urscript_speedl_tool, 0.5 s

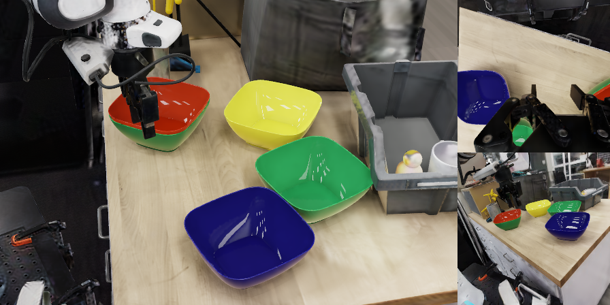R -157 649 915, 6 100 -6, -45 8 89, 57. Camera 856, 0 61 79, 100 0 0

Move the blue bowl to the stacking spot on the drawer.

speedl(in_tool([-0.129, -0.122, 0.128, 0.40, -0.01, -0.08]), a=5)
rq_move(162)
